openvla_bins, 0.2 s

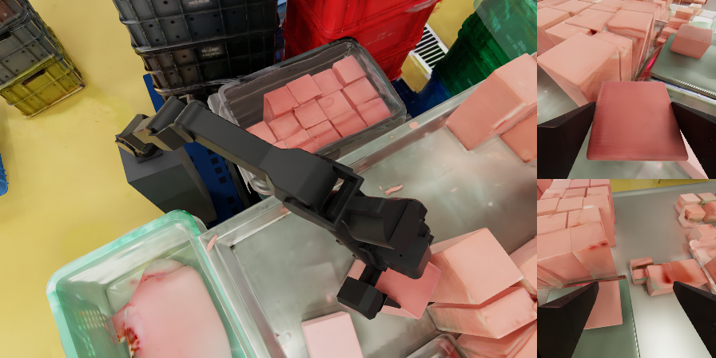R 341 472 349, 72 -5 69, 35 89 -30, 86. L 216 154 540, 68 61 40, -54 79 -29, 86. Camera 759, -1 -33 -94

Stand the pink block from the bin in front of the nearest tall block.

128 128 128 128 128 128 255 127 126 124 127 129 129 255
